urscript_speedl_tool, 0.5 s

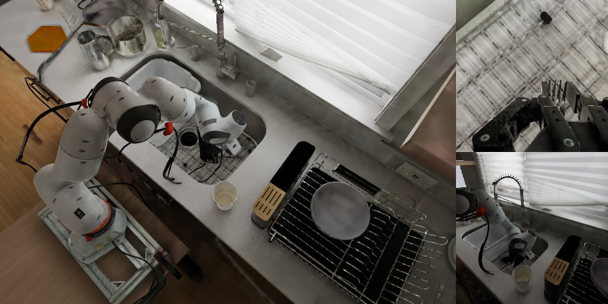R -97 1235 592, -42 91 -6, -14 0 99, 23. Camera 1042, 0 89 45, 100 0 0

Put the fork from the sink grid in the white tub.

speedl(in_tool([0.102, 0.000, -0.046, 0.00, 0.26, 0.00]), a=5)
rq_move(254)
